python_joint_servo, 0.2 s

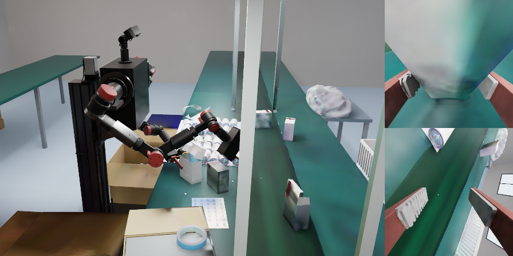R joints 143 -92 -105 -68 -143 -78 67, 594 -107 136, 47 58 -67, 51 44 74, 59. L joints -59 -112 146 -97 26 25 12, 316 -105 60, 60 -72 -35, -77 -64 0, 57. Camera 530 -1771 871, -10 93 -34, 99 11 0
right.servo_j([2.489, -1.611, -1.830, -1.184, -2.500, -1.359, 1.173])
right.gripper.move(0.059)
left.servo_j([-1.027, -1.947, 2.544, -1.700, 0.457, 0.430, 0.203])
left.gripper.move(0.057)

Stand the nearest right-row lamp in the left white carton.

right.servo_j([2.519, -1.703, -1.755, -1.002, -2.485, -1.300, 1.364])
left.gripper.move(0.054)
